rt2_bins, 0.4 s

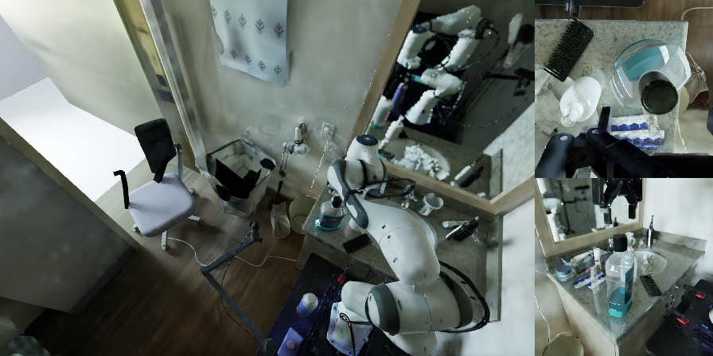R 327 275 308, -1 0 -100, -2 100 0, 87. Camera -342 254 1229, 51 31 -80, 52 -86 0

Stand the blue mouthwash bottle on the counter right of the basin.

0 127 128 99 128 128 128 0
